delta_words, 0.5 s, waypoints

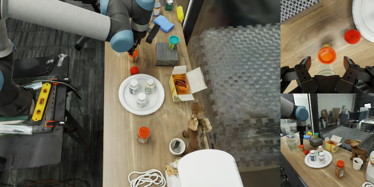R -7 728 613, -13 99 6, -43 0 -90, 69. Camera 827, 2 89 45, 100 -3 0

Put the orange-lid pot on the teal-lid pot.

R left 6 down 42 away 4 tipaway 0 open 1
